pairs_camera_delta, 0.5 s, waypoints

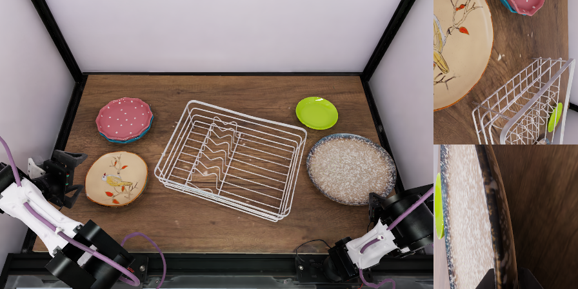R 479 162 967, 0 -53 85, 23 82 52, 9. L -353 72 819, 35 -25 90, 25 -90 -35, 87. Camera 935, -1 -54 -84

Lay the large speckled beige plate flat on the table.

R: position x=-24 y=+12 z=+8 rotation rx=-1.7 ry=-5.3 rz=+1.2 grip=-9 | L: position x=+0 y=+0 z=+0 rotation rx=-0.4 ry=+0.2 rz=-0.4 grip=+1
